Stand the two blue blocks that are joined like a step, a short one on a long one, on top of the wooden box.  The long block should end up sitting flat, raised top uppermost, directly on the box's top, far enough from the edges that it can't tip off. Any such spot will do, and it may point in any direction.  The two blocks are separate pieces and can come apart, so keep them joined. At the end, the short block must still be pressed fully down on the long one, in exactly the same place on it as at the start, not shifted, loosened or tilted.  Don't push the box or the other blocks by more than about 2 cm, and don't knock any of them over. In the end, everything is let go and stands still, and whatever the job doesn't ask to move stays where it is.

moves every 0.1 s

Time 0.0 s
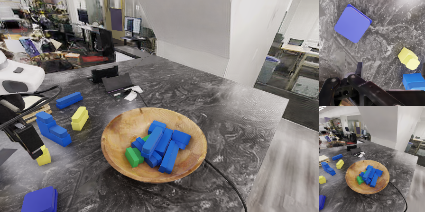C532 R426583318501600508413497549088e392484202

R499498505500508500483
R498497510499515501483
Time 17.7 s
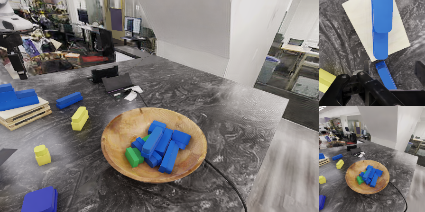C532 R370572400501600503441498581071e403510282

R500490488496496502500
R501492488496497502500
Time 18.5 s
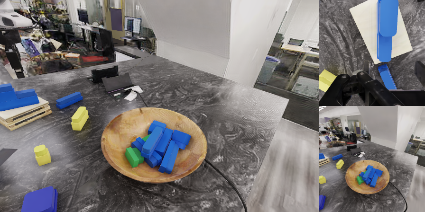C532 R370569397499600499439500579071e403509282

hold
hold
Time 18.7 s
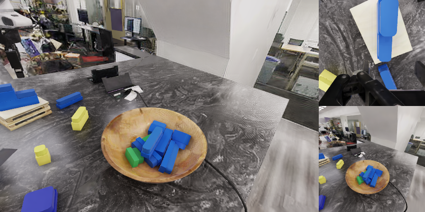C532 R370569397499600499439500579071e403509282

hold
hold
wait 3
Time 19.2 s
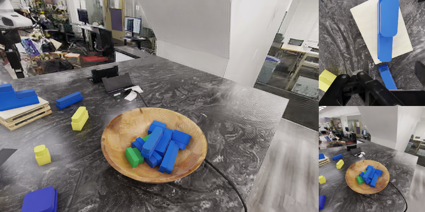C532 R370570396499600499439500579071e403509282

hold
hold
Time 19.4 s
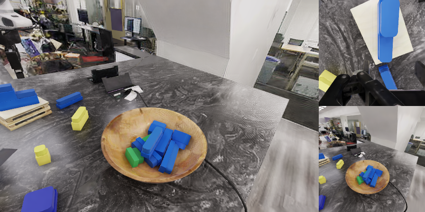C532 R370570396499600499439500579071e403509282

hold
hold
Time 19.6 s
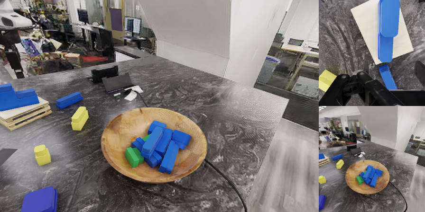C532 R370570396500600499439501579071e403509282

hold
hold
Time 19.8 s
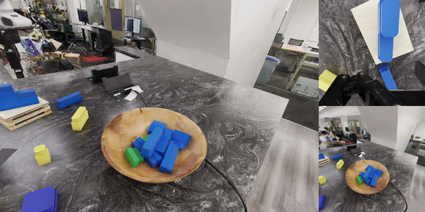C532 R370569396500600499439501579071e403509281

hold
hold
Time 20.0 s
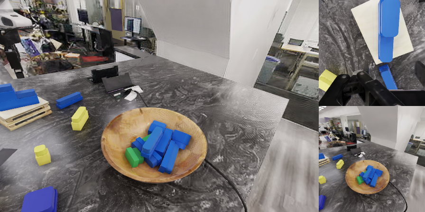C532 R370569396500600499439501579071e403509281

done
